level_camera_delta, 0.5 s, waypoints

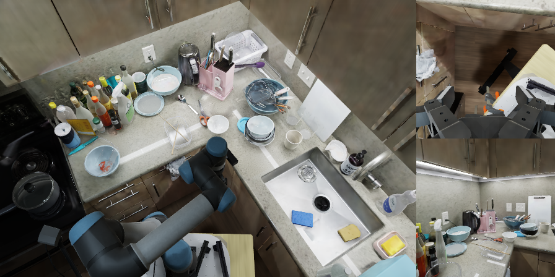R 28 1178 490, -2 100 0, 57 1 -82, 85. Camera 1450, 0 86 51, 100 0 0

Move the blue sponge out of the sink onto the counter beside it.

R687604473499502501500
